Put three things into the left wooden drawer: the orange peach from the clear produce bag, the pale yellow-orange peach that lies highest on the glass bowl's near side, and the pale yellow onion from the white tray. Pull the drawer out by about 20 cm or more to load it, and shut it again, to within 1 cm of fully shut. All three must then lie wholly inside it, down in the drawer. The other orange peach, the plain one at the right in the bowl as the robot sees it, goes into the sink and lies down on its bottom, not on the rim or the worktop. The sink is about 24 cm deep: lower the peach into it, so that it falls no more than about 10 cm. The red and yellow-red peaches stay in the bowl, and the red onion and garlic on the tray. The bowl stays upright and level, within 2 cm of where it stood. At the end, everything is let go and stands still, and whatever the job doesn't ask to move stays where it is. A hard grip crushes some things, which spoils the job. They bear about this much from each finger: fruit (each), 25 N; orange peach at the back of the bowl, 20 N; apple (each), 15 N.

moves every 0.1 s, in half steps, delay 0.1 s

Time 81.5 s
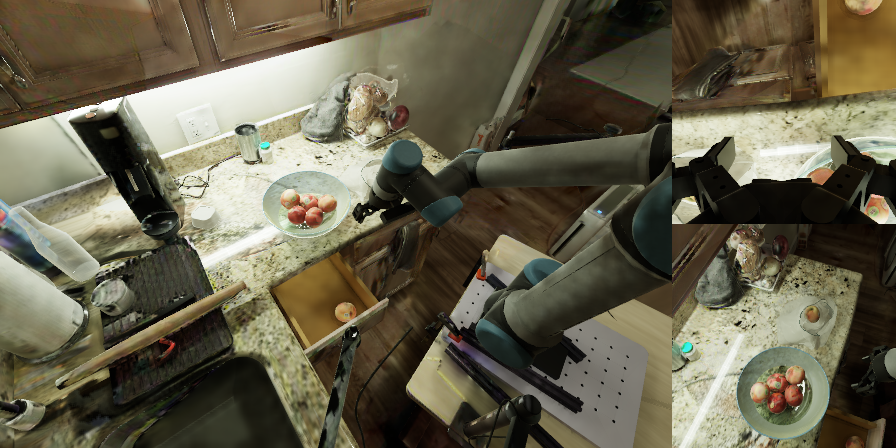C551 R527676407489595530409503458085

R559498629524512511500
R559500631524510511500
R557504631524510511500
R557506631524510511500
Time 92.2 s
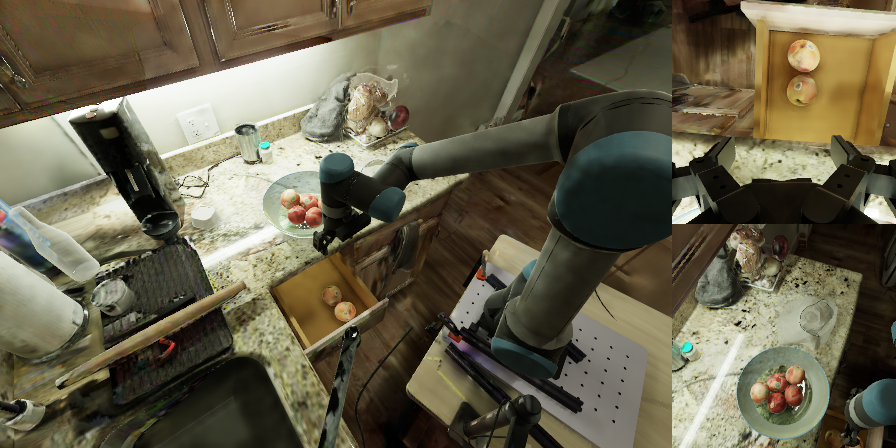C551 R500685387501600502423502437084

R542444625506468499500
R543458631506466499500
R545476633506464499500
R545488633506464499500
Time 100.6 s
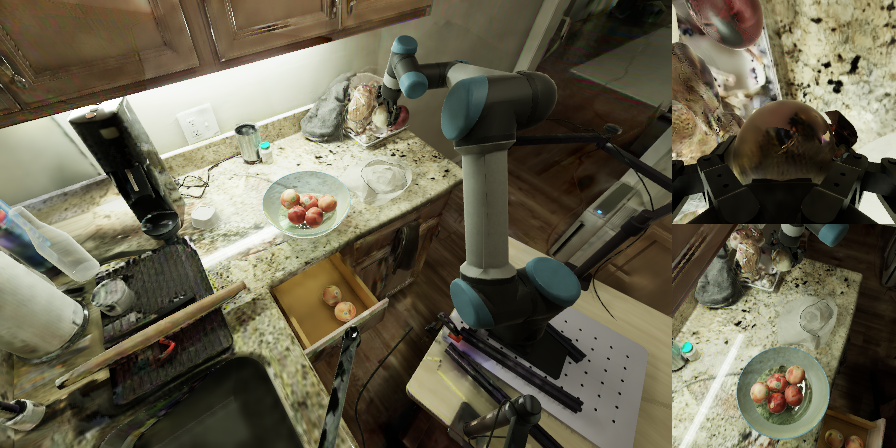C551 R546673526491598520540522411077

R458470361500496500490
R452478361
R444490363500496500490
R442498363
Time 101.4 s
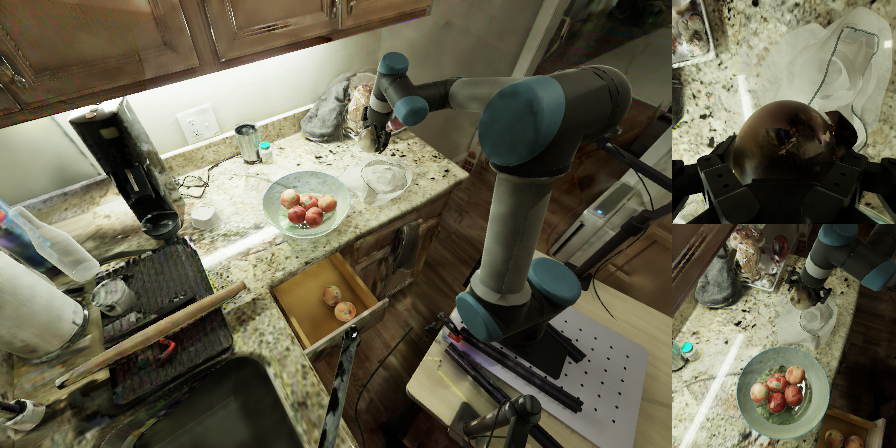C551 R528667476490597520544522413077

R440502363
R440502363500496500490
R440502363
R440502363500496500490
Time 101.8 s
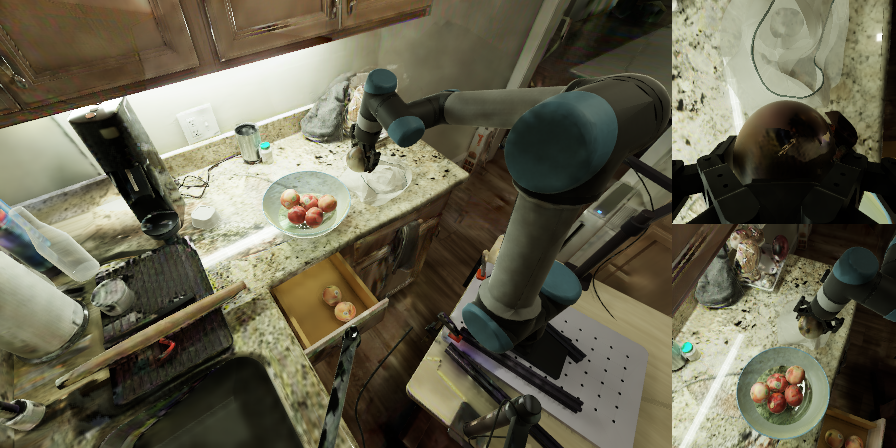C551 R517667451489597520546522414077

R440502363500496498490
R440502363
R440504363500496500490
R440504361
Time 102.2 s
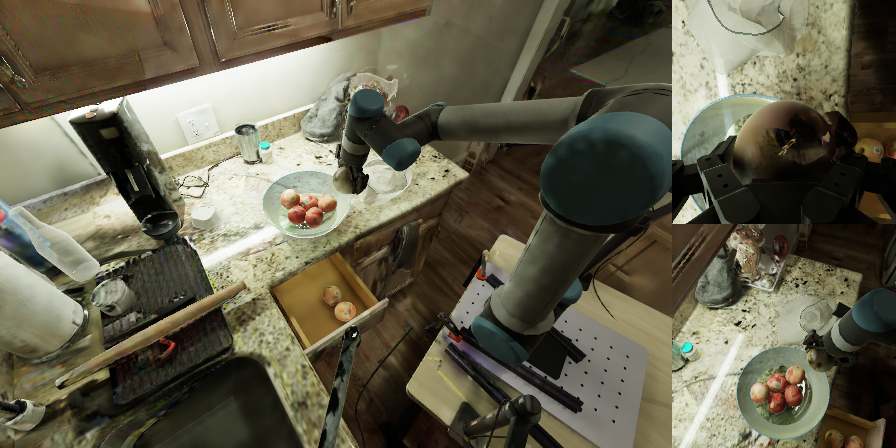C551 R506666426489597520548522415077

R442504361500496500490
R442504361500496498490
R442508363
R442512363500496498490
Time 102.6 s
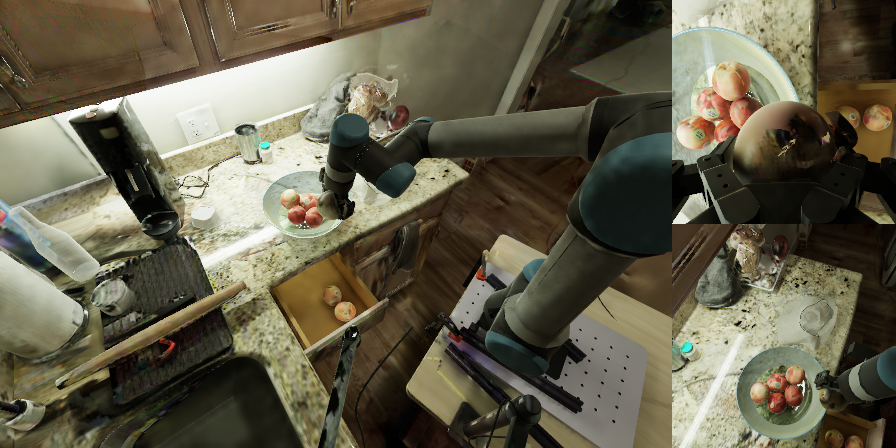C551 R495666401488597519550523416077

R443530367
R445546368500496498490
R449576382500496498490
R454594391
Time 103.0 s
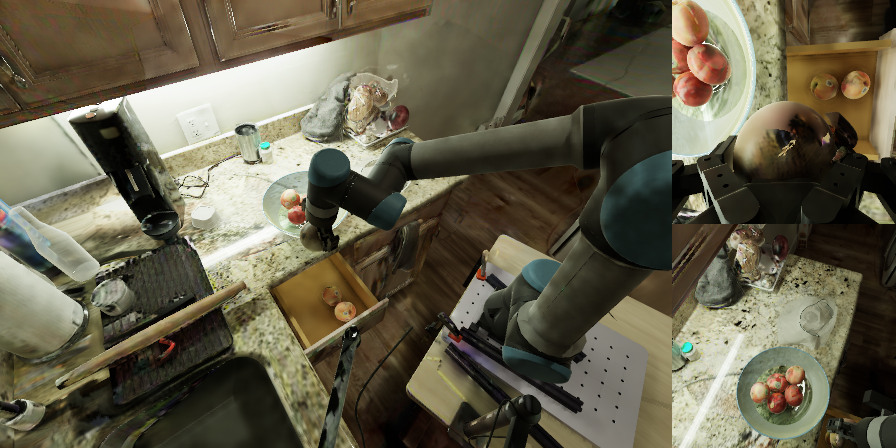C551 R485671377488597519552523418077

R464622416
R472634431500498498490
R486650458
R492652471
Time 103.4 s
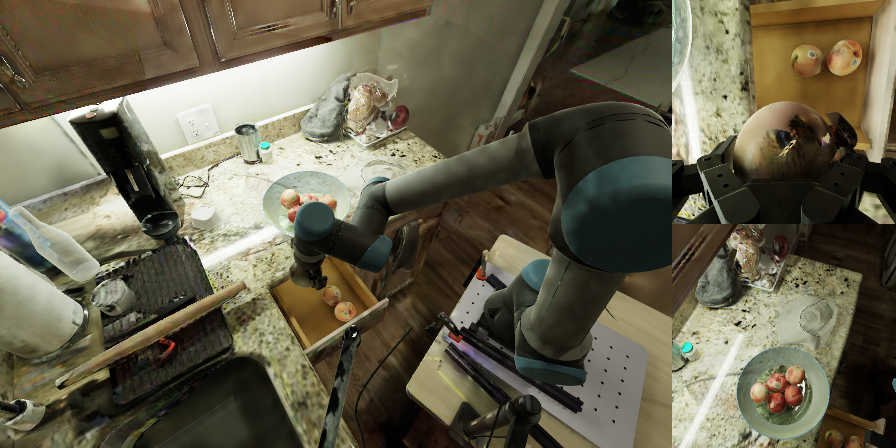C551 R478691363487597519553523418077

R500658486
R501658492
R506654497
R506648497
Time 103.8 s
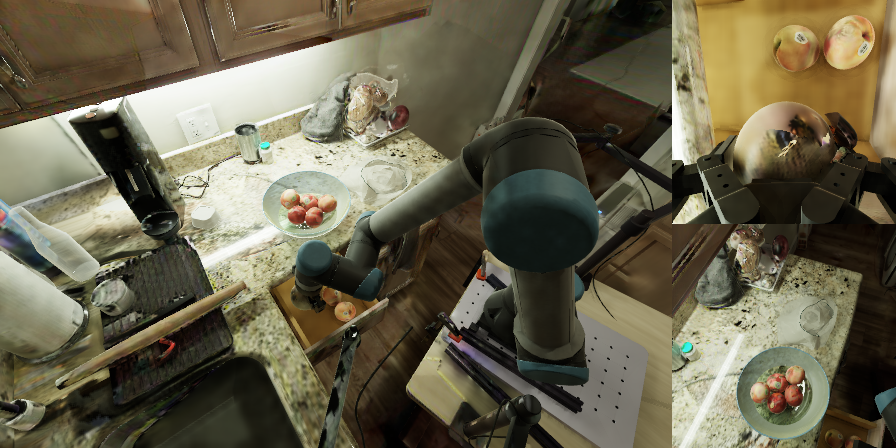C551 R477718360487597519553523419077

R506622497
R506600497
R504566497
R504550497
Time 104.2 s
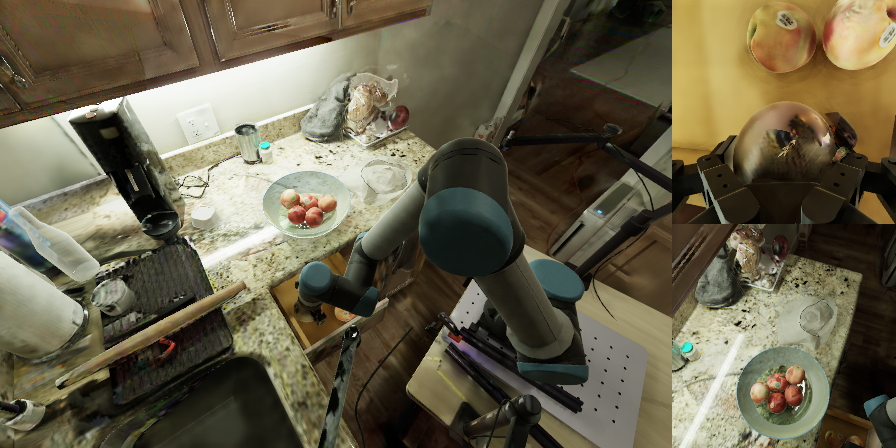C551 R477738360487597519553523419077

R504528497
R504520497
R504512497500500500514
R504512497500500498508
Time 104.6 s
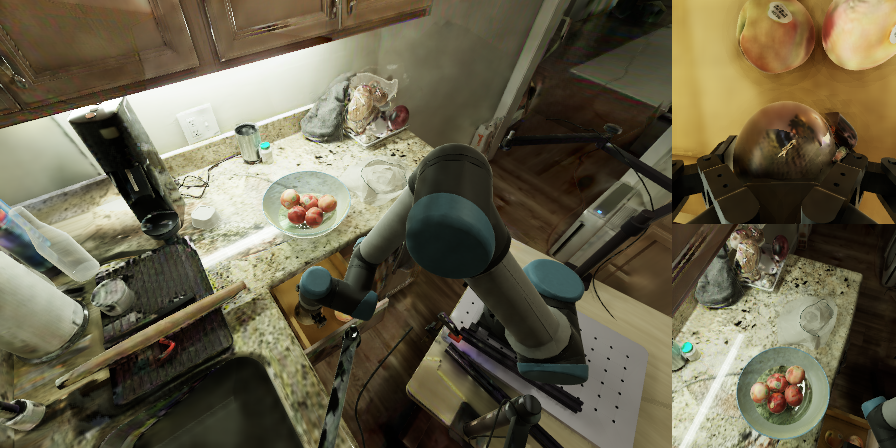C551 R477742360487597519553523419077

R504510497500500498508
R504510497
R506510497
R504508497
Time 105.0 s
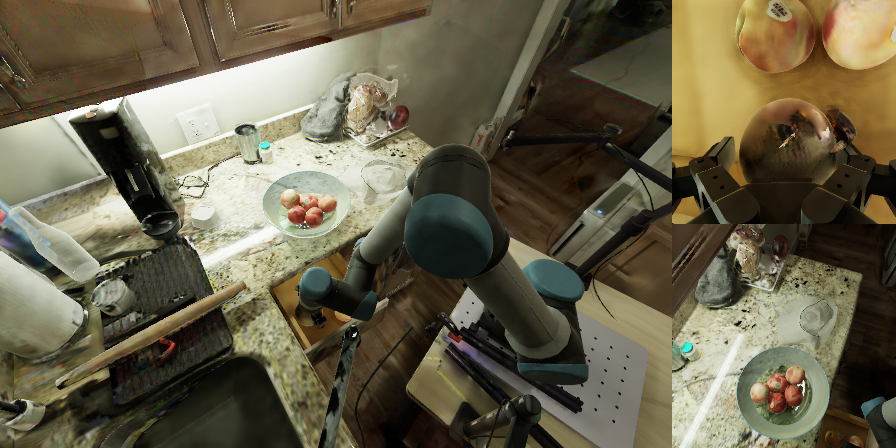C551 R477742360488597519553523419085

R504506499
R502504500
hold
hold
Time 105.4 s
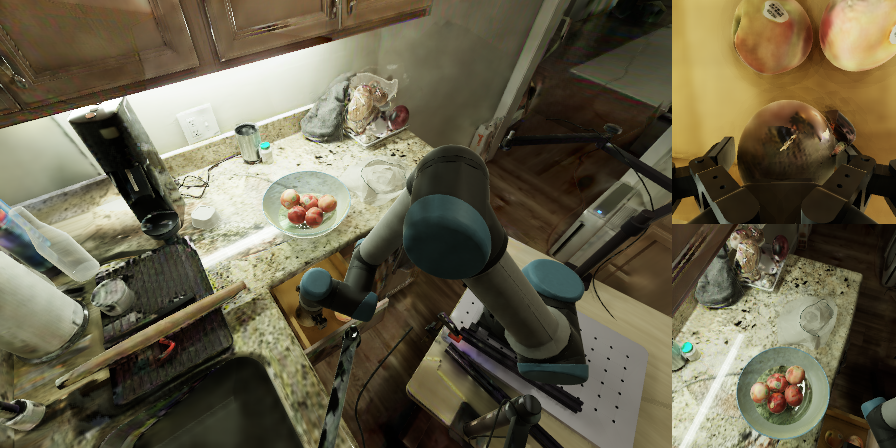C551 R477743360488597519553523419085

hold
R501486496
R503470493
R508428487
R513398480
R527384466503500504460
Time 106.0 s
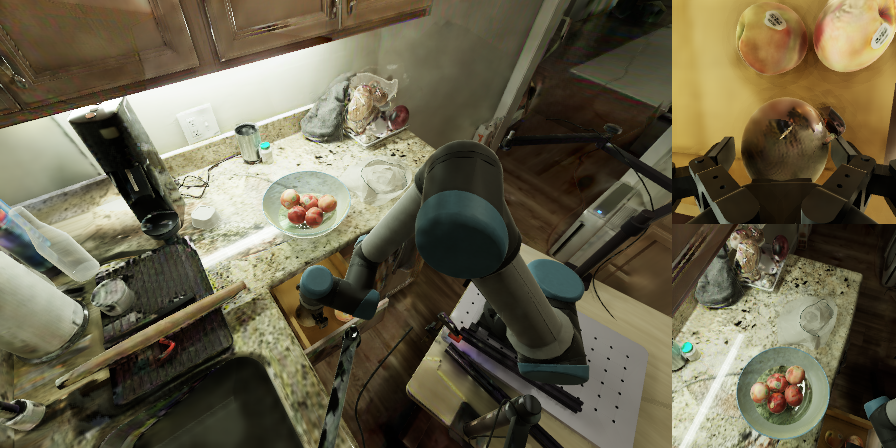C551 R479736358489598519554522418085

R540396454503500504460
R566428436507500507460
R584452421509500507460
R602480409513500508466
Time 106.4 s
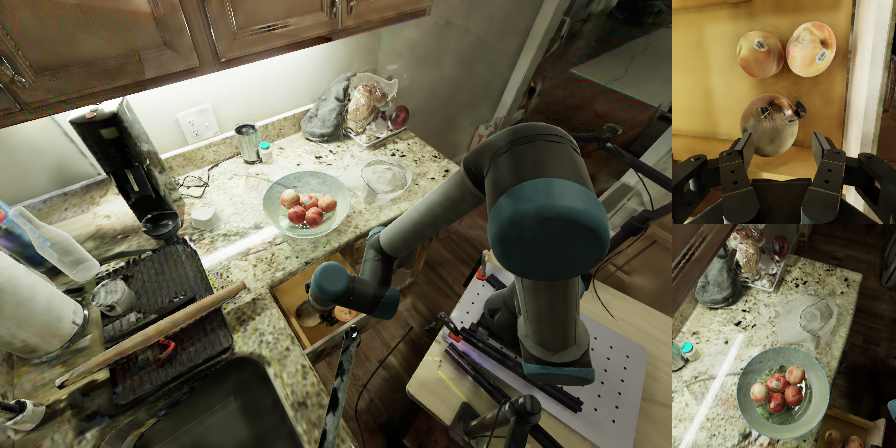C551 R488720349487597522553525419047

R606488404514500510478
R604504410514500512492
R597510417514500512500
R569532446516500512500
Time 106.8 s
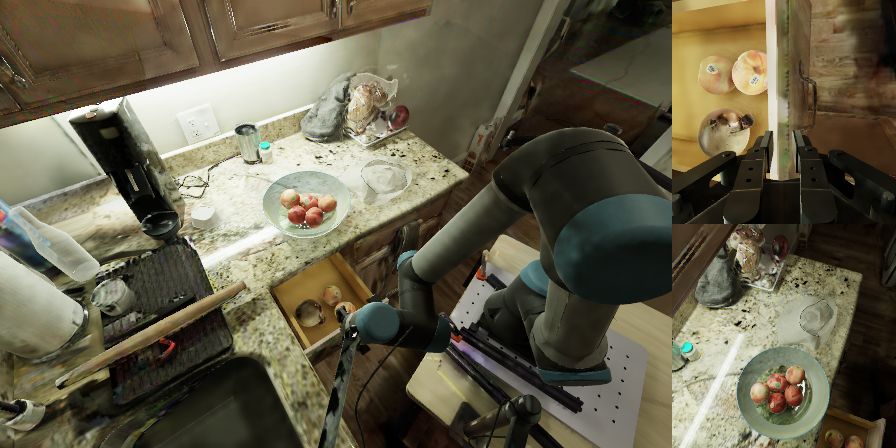C551 R507720333481594530551535422019

R546548467516500512500
R511574505516500510500
R495586523516500510500
R481582537513500508500
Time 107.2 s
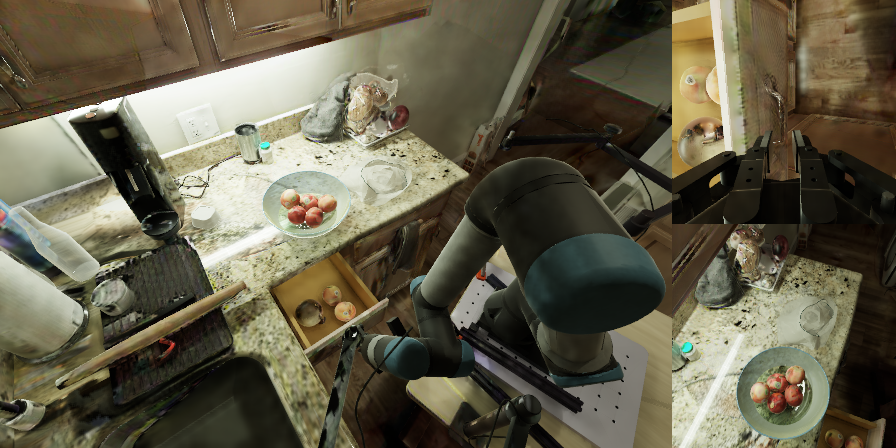C551 R514730328475589539548546426019

R480570533509500505500
R483546525
R488534518
R493514511
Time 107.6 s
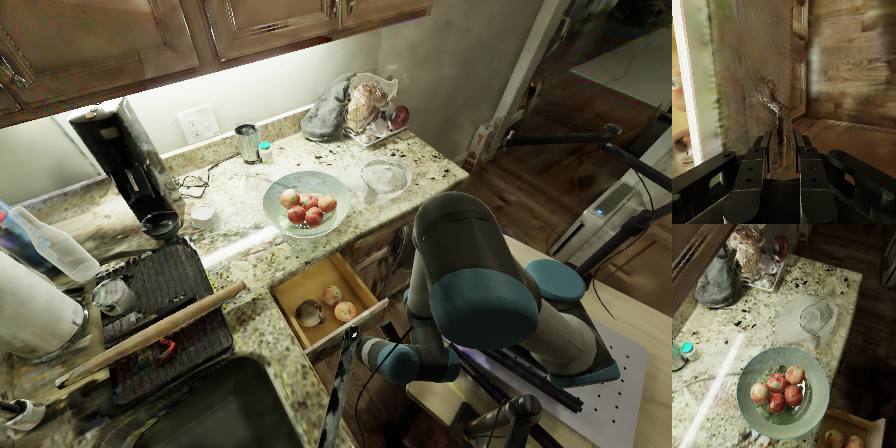C551 R511742333473586543547551428019

R495508507
R496502503500500502493
R496502501500500502493
R498500500500500502494
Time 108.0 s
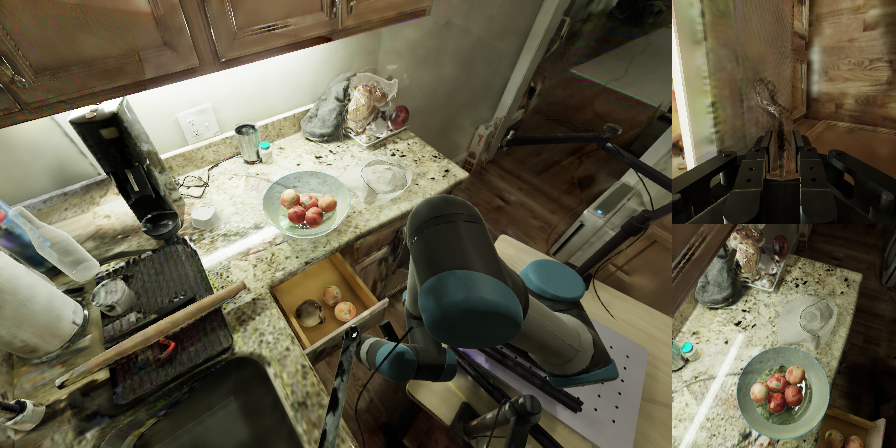C551 R511743334472586544547552428015

hold
hold
hold
hold
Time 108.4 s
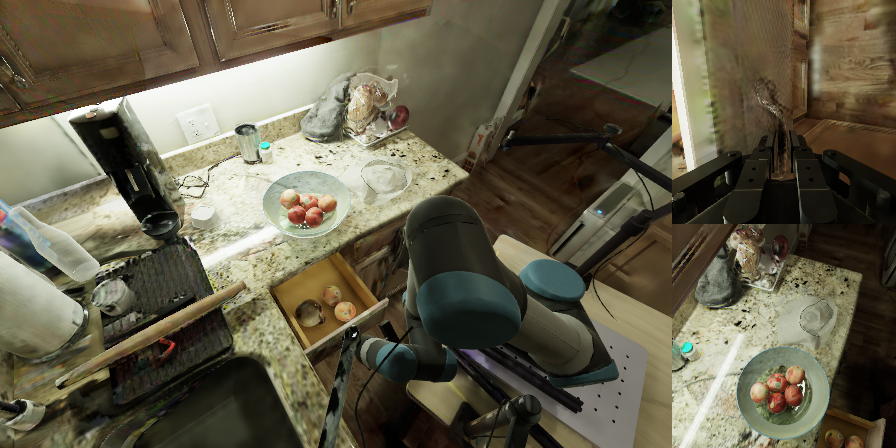C551 R511743334472585544547552428012

R493500509
R488500516
R475500538
R465498553
R452498574
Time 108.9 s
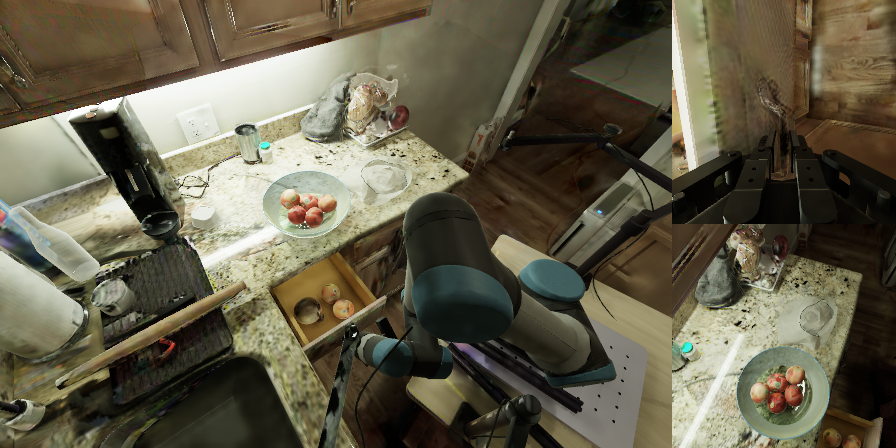C551 R508743338472586543547552429012

R449498580
R443498585
R443498585
R443498585
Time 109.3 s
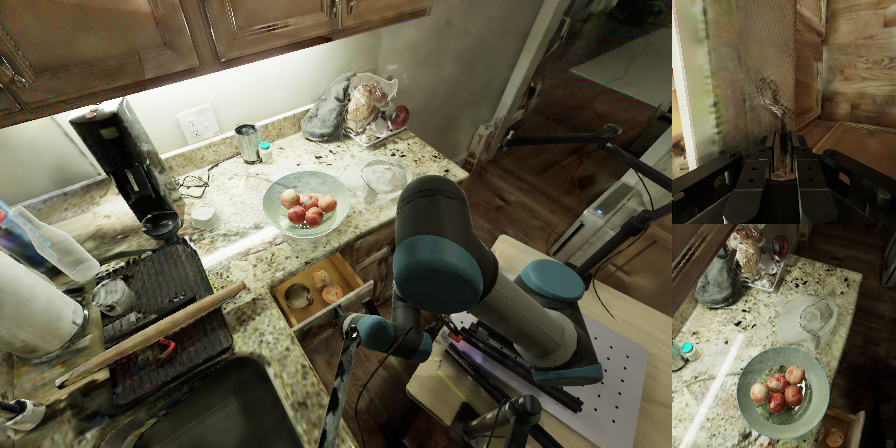C551 R499743352472586543547552428012

R445498585505500503500
R447498582513500508500
R449498580520500513500
R450498576529500520500
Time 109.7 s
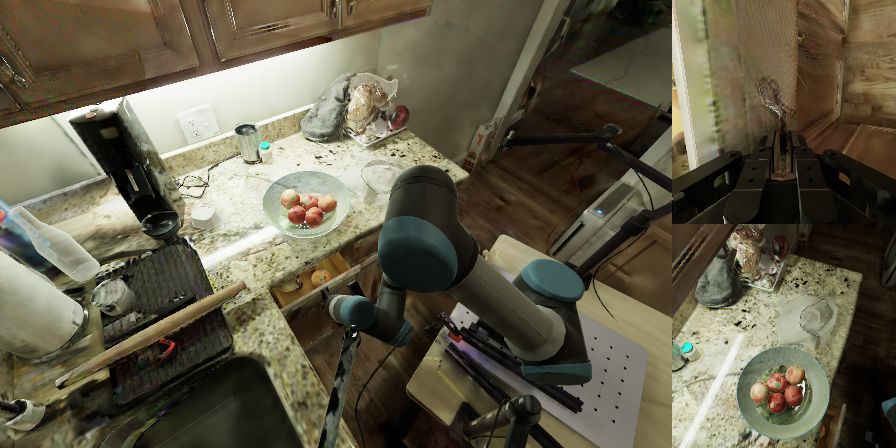C551 R489743367469583547546556431012

R454498571533500522500
R459498564533500522500
R462498558529502520500
R475498540522500515500
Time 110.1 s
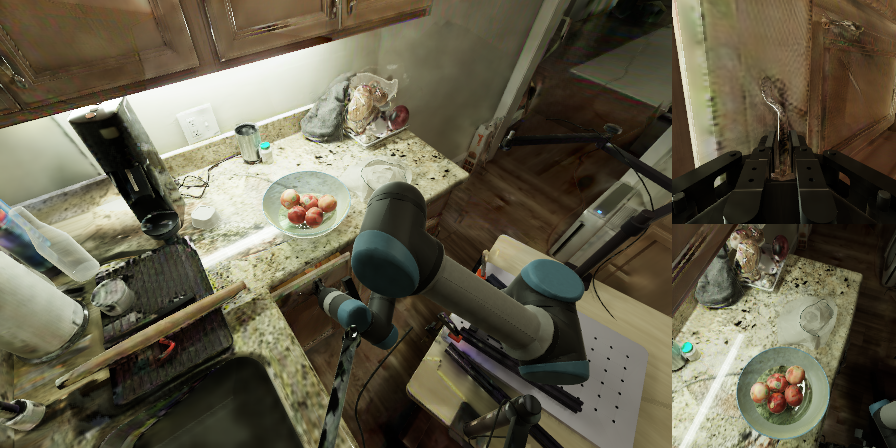C551 R481743380459567562537574444012

R486498526516500510500
R494498513507500503500
R495498509
R499498504500502500507
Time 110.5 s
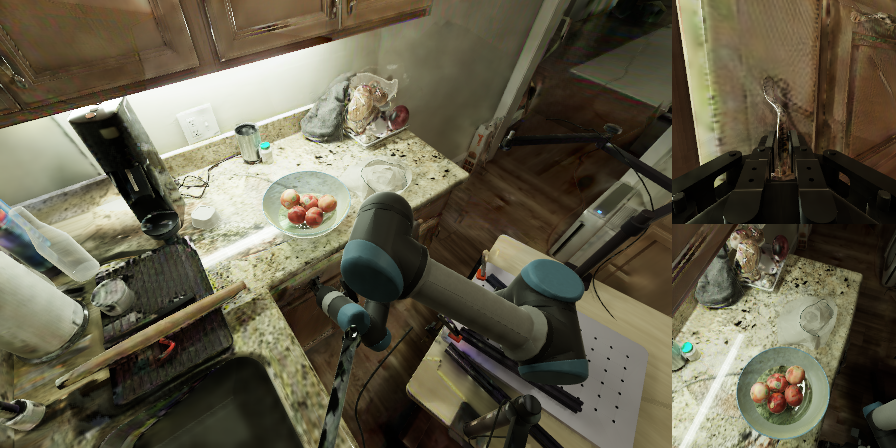C551 R478743384456559567533581451012

R499498504500500502507
R499498504500500502506
hold
hold
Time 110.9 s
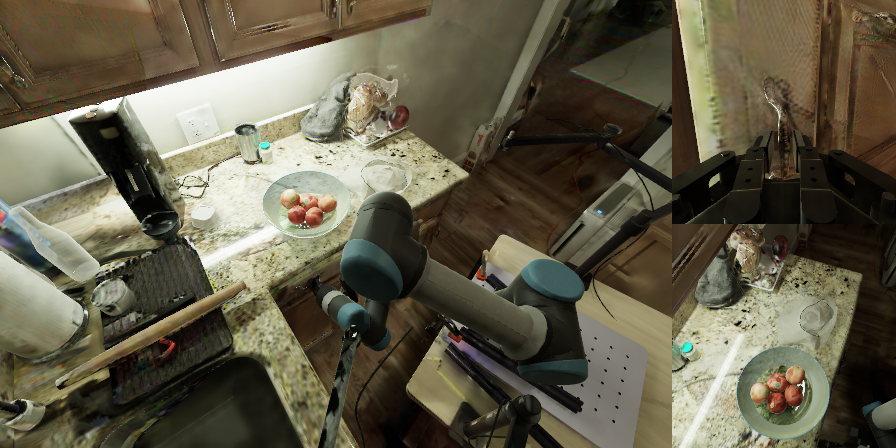C551 R478743384456559568532581451019

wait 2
R505490491498500498500
R510482482
R526458458489500493500
R536442440484500490500
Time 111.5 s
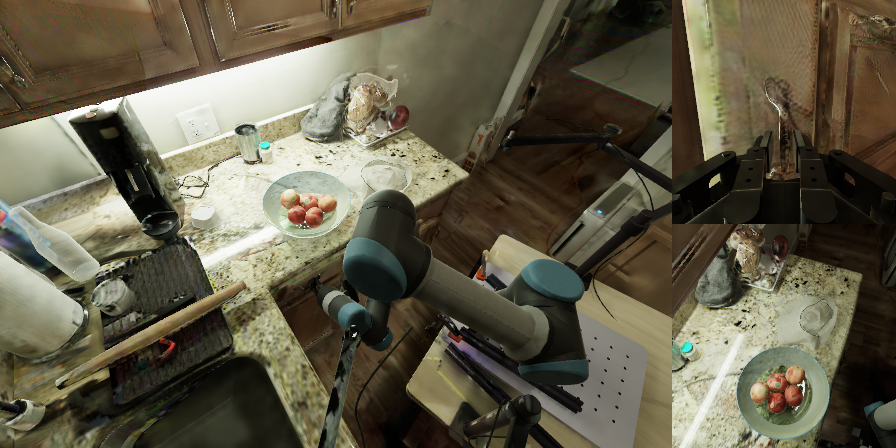C551 R479741382457561567533580450019

R541410436473500484500
R534394443469500480500
R523374460462500477500
R512372474460500475500
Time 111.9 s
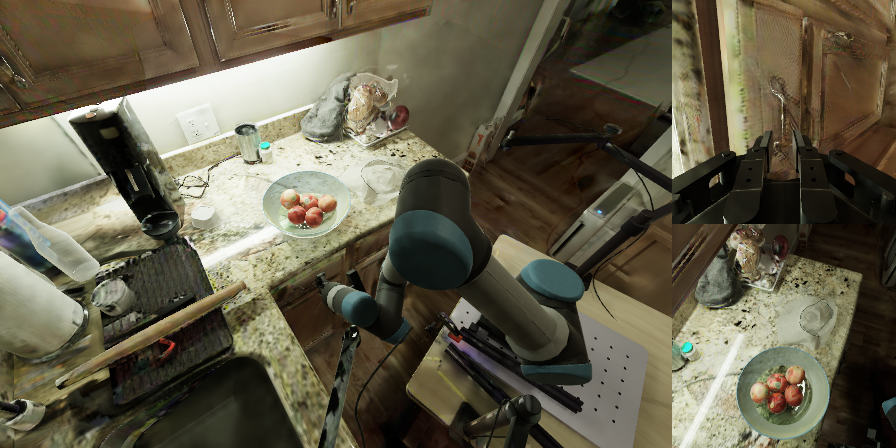C551 R486726372465575555542566437019

R507370491458500476500
R507370495458500474500
R507370509458502476540
R506370517460504475540
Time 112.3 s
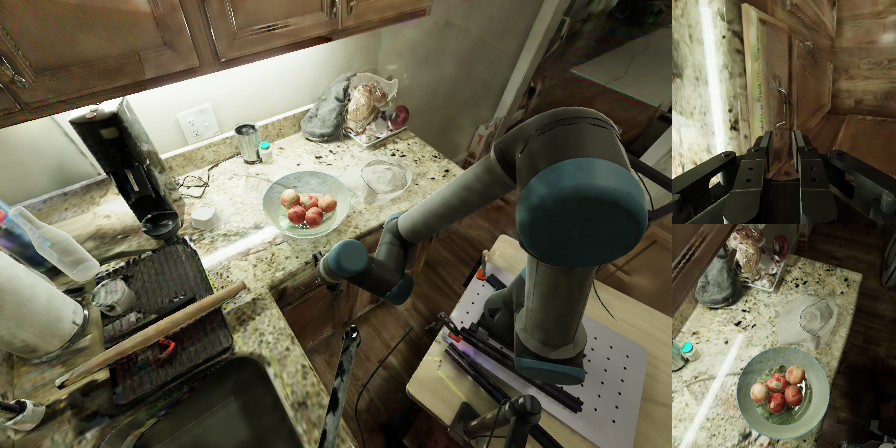C551 R488702370479592533550539423020

R506380546460506477540
R505386564462508477540
R506412596469512482533
R506426612476514487521
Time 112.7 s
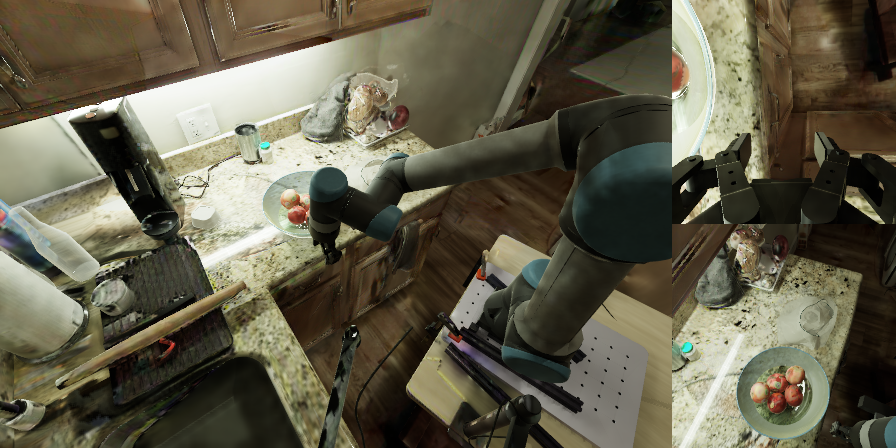C551 R489681379495599510551511414063

R507458632485516492509
R505476637489516495500
R506498643496516499500
R506504643498516500500
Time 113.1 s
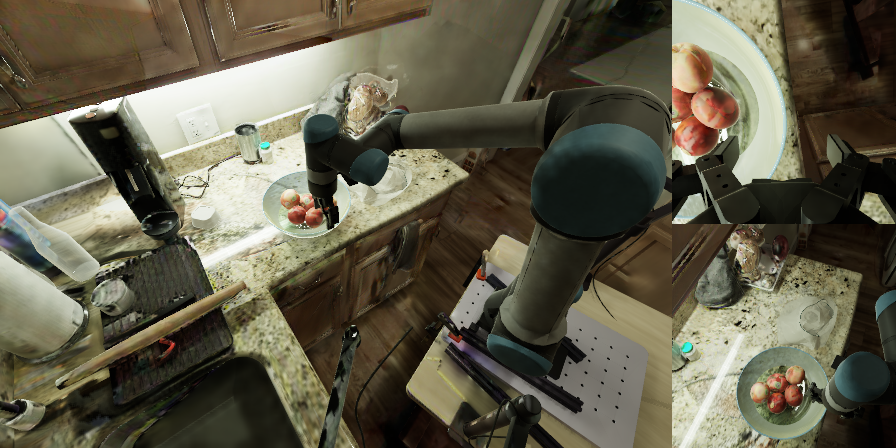C551 R490673402500600500542500409078

R506510641500516500500
R505512637500516498500
R503526609500512498500
R504540584498510498500
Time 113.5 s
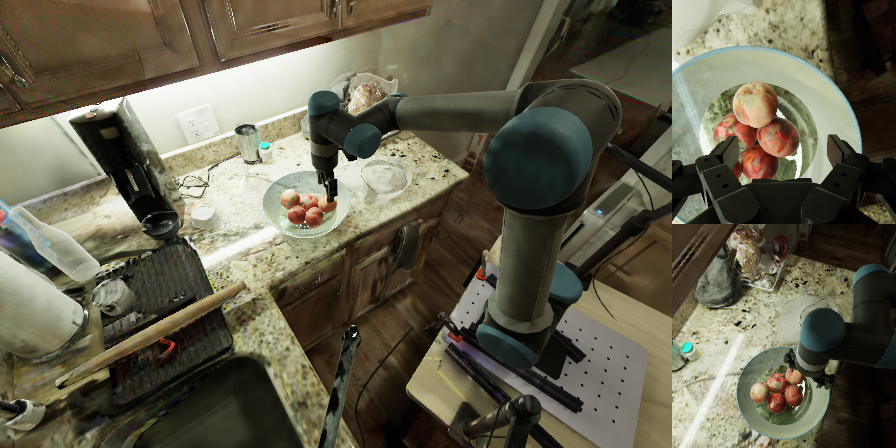C551 R491674428500600500532500405078

R502548542
R501544524
R499528504
R500516502
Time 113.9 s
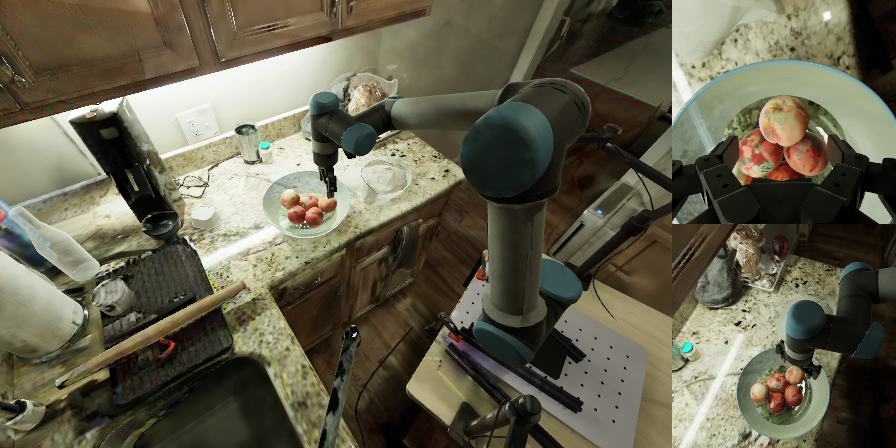C551 R492680436500600500529500404078

R500508498
R500506498
R500506498
R500506498
R500504498
hold
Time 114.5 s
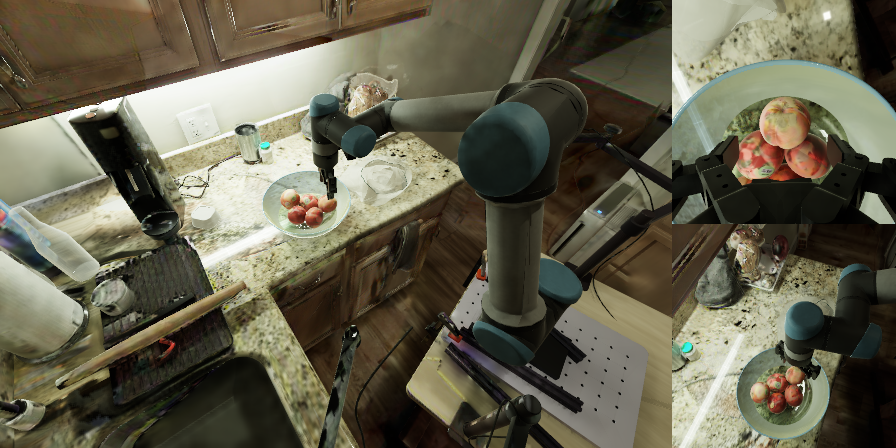C551 R492682436501600500529500404078

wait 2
R500516498
R502530498
R502550498
R502558498
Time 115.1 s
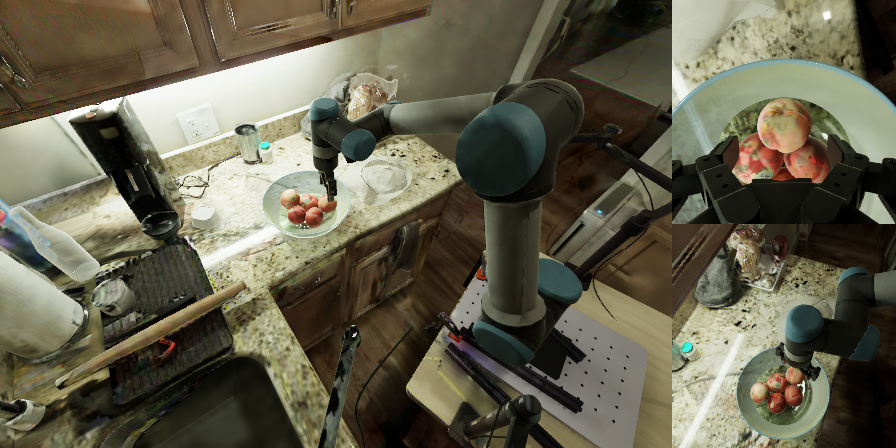C551 R492685436501600500529499404078

R502560500
R502556500
R500544500
R500536500
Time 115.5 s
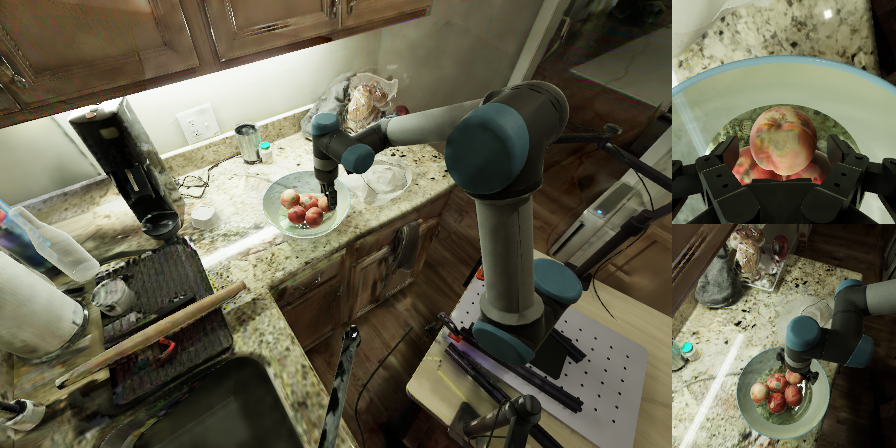C551 R492695436501600500529499404078

R500520500
R502512500
R500504500500500500479
R500504500500500500479
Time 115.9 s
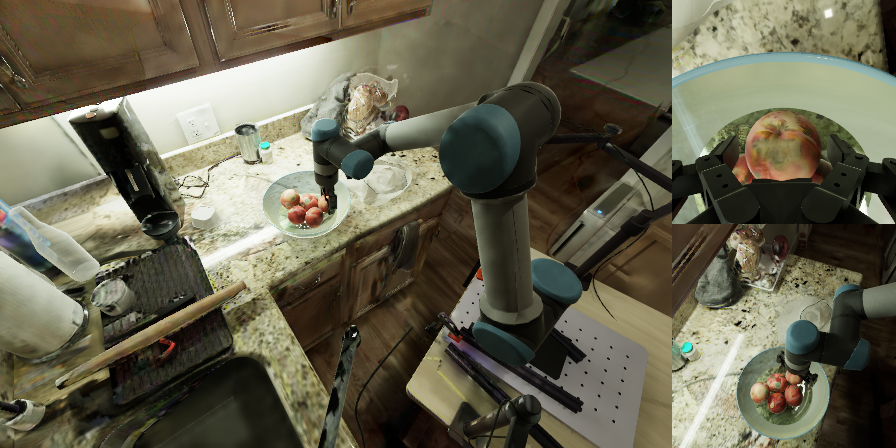C551 R492699436501600499529499404077

R500502500500500500481
hold
hold
hold
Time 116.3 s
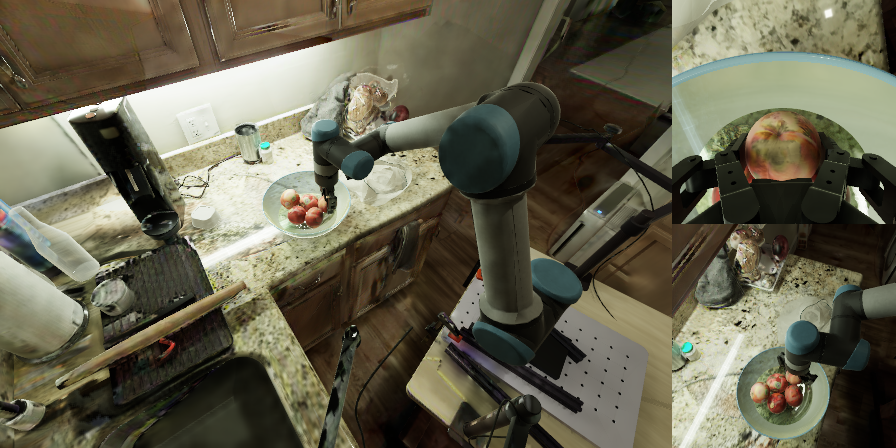C551 R492699436501600499529499404057

R500490500
R500478500
R500450502
R500426502
R498410502
R498408502
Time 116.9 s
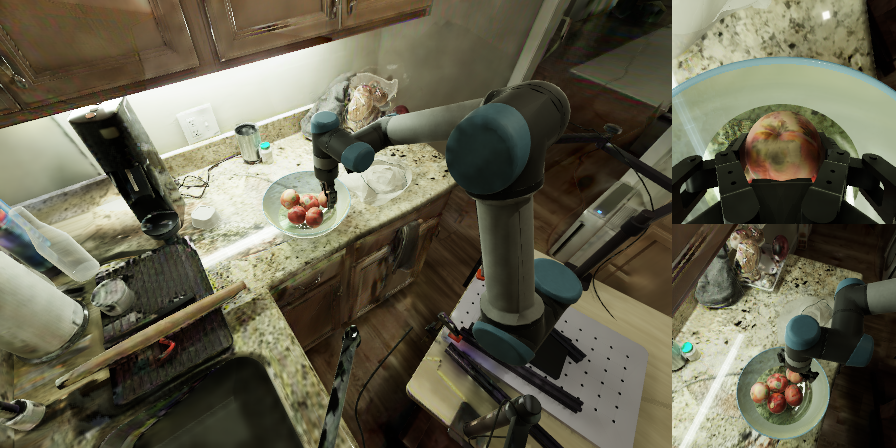C551 R492692435501600499529499404057

R499428504
R498446502
R498470502
R498480502
